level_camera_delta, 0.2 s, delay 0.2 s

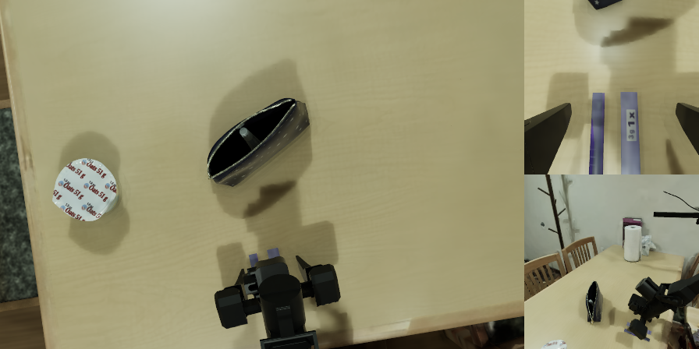R 7 1164 -65, -14 82 56, 97 0 24, 86. Camera 1213, -1 100 8, 100 1 0

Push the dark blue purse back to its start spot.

R499501517505500501501
